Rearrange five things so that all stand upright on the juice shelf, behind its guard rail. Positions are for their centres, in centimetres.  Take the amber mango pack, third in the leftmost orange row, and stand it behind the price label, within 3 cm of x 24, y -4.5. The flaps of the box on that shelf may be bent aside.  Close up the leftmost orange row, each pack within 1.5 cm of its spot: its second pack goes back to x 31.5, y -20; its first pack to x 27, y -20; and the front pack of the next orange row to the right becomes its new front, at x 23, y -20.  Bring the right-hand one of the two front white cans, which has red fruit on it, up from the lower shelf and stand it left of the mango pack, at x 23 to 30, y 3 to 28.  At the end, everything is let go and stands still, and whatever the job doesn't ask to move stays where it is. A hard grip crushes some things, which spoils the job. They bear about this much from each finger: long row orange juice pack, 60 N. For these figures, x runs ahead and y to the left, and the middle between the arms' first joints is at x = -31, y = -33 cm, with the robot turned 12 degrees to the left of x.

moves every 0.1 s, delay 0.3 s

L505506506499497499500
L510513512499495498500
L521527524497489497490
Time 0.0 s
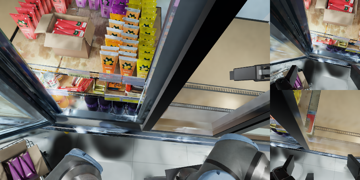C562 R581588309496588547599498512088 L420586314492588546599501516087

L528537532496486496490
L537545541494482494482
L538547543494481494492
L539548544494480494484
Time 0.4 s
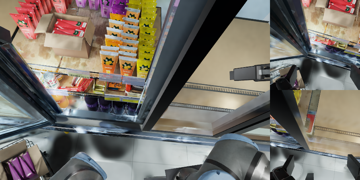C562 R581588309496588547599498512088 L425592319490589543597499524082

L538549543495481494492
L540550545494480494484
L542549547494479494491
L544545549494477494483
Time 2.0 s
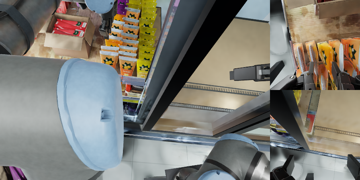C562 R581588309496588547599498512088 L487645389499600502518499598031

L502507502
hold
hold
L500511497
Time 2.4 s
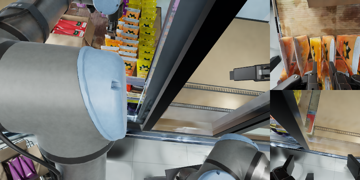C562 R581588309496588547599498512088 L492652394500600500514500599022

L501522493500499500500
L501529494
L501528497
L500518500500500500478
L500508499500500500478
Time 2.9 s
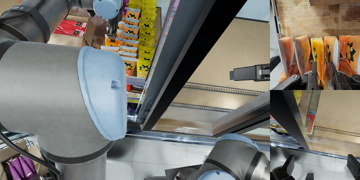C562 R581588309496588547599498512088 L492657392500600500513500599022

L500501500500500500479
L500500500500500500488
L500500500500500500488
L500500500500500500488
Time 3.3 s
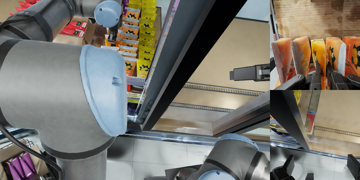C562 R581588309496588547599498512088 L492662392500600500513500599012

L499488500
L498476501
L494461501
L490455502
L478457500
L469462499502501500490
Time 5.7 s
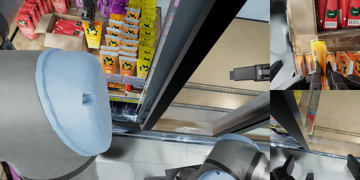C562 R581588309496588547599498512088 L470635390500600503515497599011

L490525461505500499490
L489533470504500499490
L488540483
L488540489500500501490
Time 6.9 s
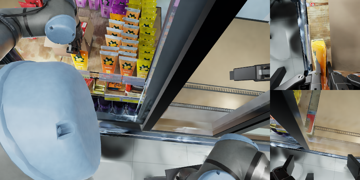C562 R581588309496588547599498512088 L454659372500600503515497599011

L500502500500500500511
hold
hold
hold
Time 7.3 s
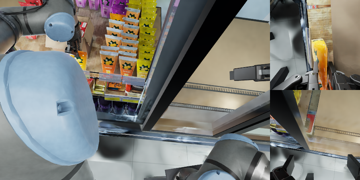C562 R581588309496588547599498512088 L453662373500600500515500599021

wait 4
L500486500
L500472500
L510463504500499500500
L519465507500498500500
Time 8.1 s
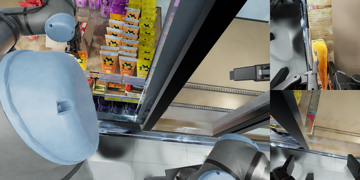C562 R581588309496588547599498512088 L453662373500600500515500599021

L542480513501495500500
L556492517501493500500
L568502520500492500500
L567502521500492500500
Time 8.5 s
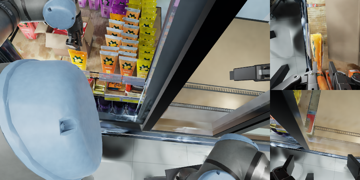C562 R581588309496588547599498512088 L457650374500600499513501599021

L553502516500494500500
L538501512500495500500
L518501505
L508501502
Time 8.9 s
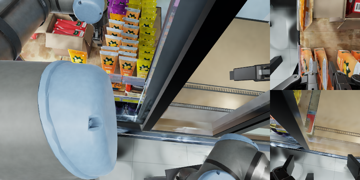C562 R581588309496588547599498512088 L481650381500600500504500600021

hold
hold
hold
L501508501
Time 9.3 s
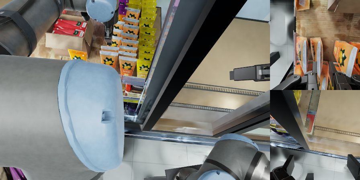C562 R581588309496588547599498512088 L488650383500600500500500600021

L502517502
L502523499500501500500
L501523496
L500521494
L500520495
L500513497500500500478
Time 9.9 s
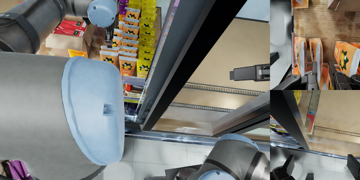C562 R581588309496588547599498512088 L488656384500600500501500600021

L500506499500500500478
L500501500500500500479
L500500500500500500489
L500500500500500500489
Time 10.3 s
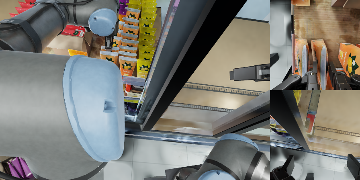C562 R581588309496588547599498512088 L488662382500600500501500600016

L500500500500500500489
L499495504500501500490
L499489507500503500490
L499491518500508500490
L500496525500511500490
L502502523500510500490
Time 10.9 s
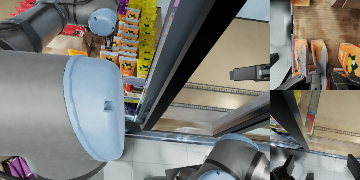C562 R581588309496588547599498512088 L488661383500600500502500600011

L504503514500507500490
L506506505500503500490
L508506502
L505504501500500500514
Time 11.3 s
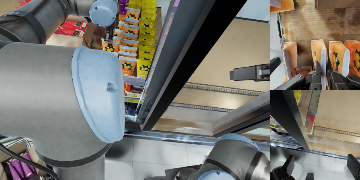C562 R581588309496588547599498512088 L488660390500600500513500599011

L503502500500500500511
L500500500500500500511
hold
hold
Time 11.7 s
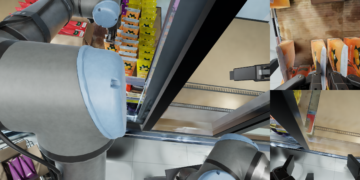C562 R581588309496588547599498512088 L490662391500600500515500599015

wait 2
L500488500
L500476500
L499466496500499500500
L498466491500498500500
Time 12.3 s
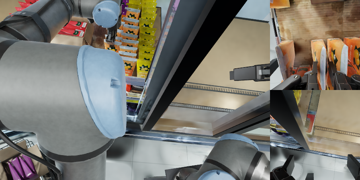C562 R581588309496588547599498512088 L490661391500600500515500599022

L494478474500494500500
L491491462500491500500
L491500461500491500500
L494500471500493500500
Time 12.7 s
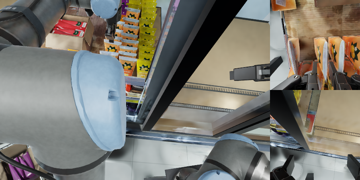C562 R581588309496588547599498512088 L490651388500600500514501599022

L497500485501497500500
L499499494
hold
hold
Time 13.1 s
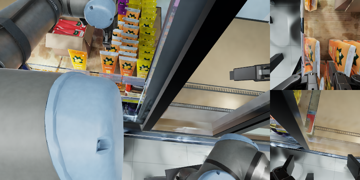C562 R581588309496588547599498512088 L487650376500600499504501600022

hold
L501508498
L502517496
L502524496
L501525497
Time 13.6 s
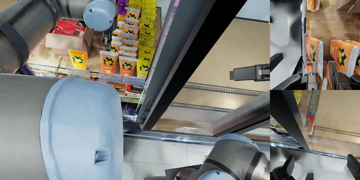C562 R581588309496588547599498512088 L487650375500600500504500600022

L501524499
L501523499
L500514499499500499478
L500507499499500499478
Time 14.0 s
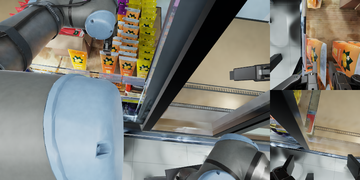C562 R581588309496588547599498512088 L488658374500600500504500600022

L500502500499500500479
L500502500500500500491
L500502500500500500490
L500502500500500500491
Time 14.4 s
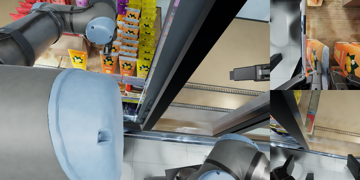C562 R581588309496588547599498512088 L488662374501600500504500600009

hold
hold
hold
hold
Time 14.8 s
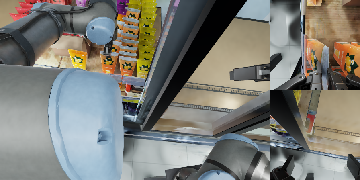C562 R581588309496588547599498512088 L488662374500600500504500600009

L499496503
L498491508500499500490
L499492519502497500490
L500498527504496500490
L503503523504496500490
L505504515502498500490
L507506506
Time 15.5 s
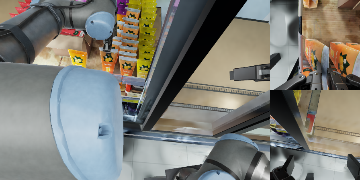C562 R581588309496588547599498512088 L487659378500600501501499600010

L508507503
L506505500500500500514
L503503500500500500512
L501502500500500500512
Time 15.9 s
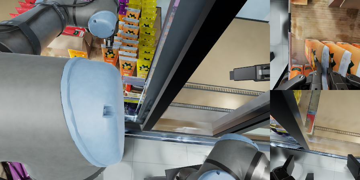C562 R581588309496588547599498512088 L489661383500600504499496600009

hold
hold
hold
hold
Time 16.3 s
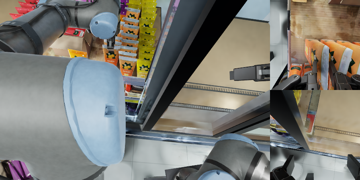C562 R581588309496588547599498512088 L490662383501600504499496600022

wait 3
L500485500
L500471501
L508462495500501500500
L516465488500503500500
L534480473498506500500
L546491464497509501500
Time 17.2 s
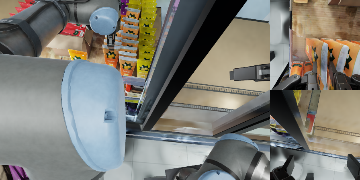C562 R581588309496588547599498512088 L490656383501600504499496600022

L544500465497508501500
L532500473498506501500
L515500487
L506499494
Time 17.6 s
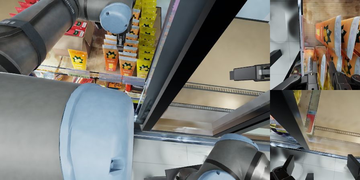C562 R581588309496588547599498512088 L503650373500600501507499600022

L499498500
L499498500
L499498500
L499498500
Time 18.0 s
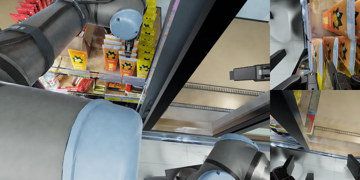C562 R581588309496588547599498512088 L509650368500600500511500599022

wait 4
L501507499
L501515499500499499500
L501523498
L500524499
L500523499
L500521499
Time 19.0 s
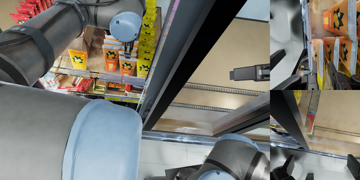C562 R581588309496588547599498512088 L509653368500600500510500599022

L501514499500500500478
L501508499500500500478
L501503500500500500479
L500503499499500500490
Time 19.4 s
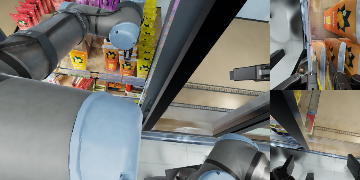C562 R581588309496588547599498512088 L509660368500600500510500600021

L500502499499500500490
L500502499499500500490
L500502499
L501502499
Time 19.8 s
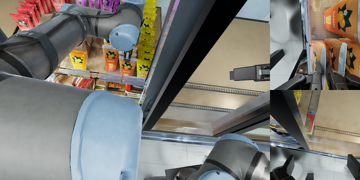C562 R581588309496588547599498512088 L509661368500600500510500600009

L501502499
L500502499
L493497501500499500490
L485493503
L472493504500497500490
L465496505
L460499505
L461500504
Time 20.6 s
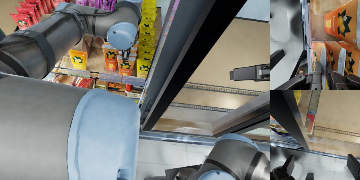C562 R581588309496588547599498512088 L505660369500600500509500600010

L472502502
L483505501
L494504501500499500514
L497502501500499500512
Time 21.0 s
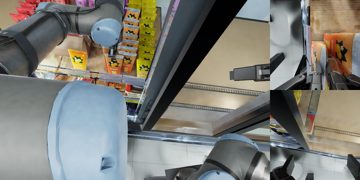C562 R581588309496588547599498512088 L492660370500600500507500600010

L499501500500499501513
hold
hold
hold
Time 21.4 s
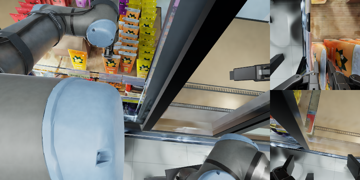C562 R581588309496588547599498512088 L489661370500600500506500600020

hold
L499489499
L499478499
L496461496500501501500
L494453494501502502500
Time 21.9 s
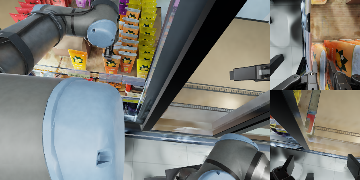C562 R581588309496588547599498512088 L489661370500600500506500600022

L482466480502506510509
L473484469504509516509
L462504457505512524519
L458510454506514526511
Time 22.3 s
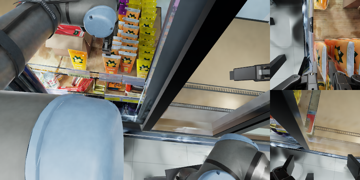C562 R581588309496588547599498512088 L487648368498600500508500600022

L459524460506513527510
L462531468507512525500
L467546480508510523513
L469553487508510522513
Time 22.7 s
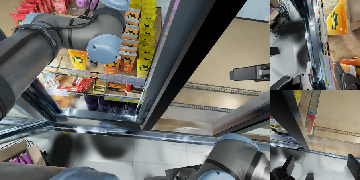C562 R581588309496588547599498512088 L473650353469595509523499597041

L473561495509509520513
L475563498509508520500
L476564499509507519509
L476564499508507519509
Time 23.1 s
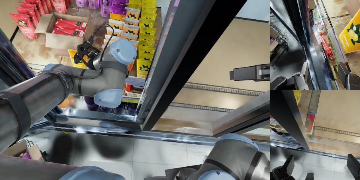C562 R581588309496588547599498512088 L461667346445580524537498593054

L476563499508508518509
L476563499508507518500
L474559504508505517500
L472555509507503516500
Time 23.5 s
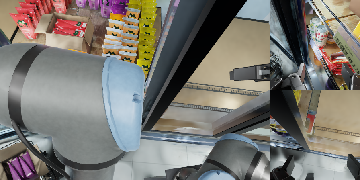C562 R581588309496588547599498512088 L452690346431561538546497589063

L469548519506501515500
L467545524506499513500
L464538531506497511508
L462535535505495510508
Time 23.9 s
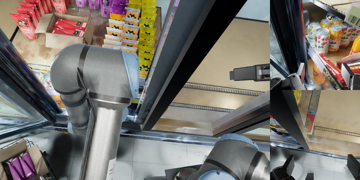C562 R581588309496588547599498512088 L442711348423541548552499585063

L462530537504494509508
L464528536504494508500
L474520526503496506500
L483514517502497504500
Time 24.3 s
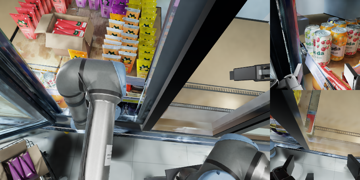C562 R581588309496588547599498512088 L429726360416526547549500587071

L493506506
L497502503
hold
hold
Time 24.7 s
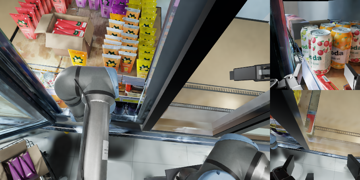C562 R581588309496588547599498512088 L420733369412518544545500590071

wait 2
L489501505501501500500
L478503510501502500500
L467506514500503500500
L466507515
L467507515
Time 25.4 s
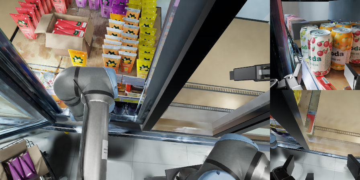C562 R581588309496588547599498512088 L418733371412518544545500589071

L470506515
L475506512
L478505511
L483505508
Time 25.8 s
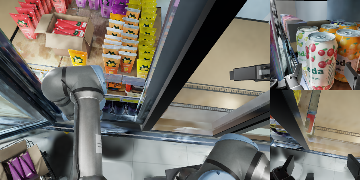C562 R581588309496588547599498512088 L406735376413518546547500588071

L485504508
L492503504500501500460
L496502502500501500460
L500501499500501500460
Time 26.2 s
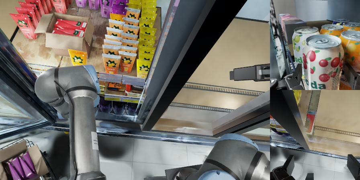C562 R581588309496588547599498512088 L398737380413518546547500588071

L500501499500500500460
L500501499500500500460
L500501500500500500460
hold
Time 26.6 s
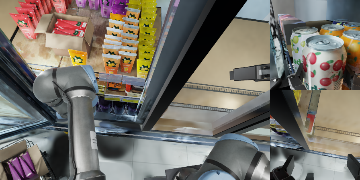C562 R581588309496588547599498512088 L397737381413518547548500588065

hold
L502491500501502503490
L503480500503503506490
L506471499505505508490
L508468499505506507490
L517475490503507504490
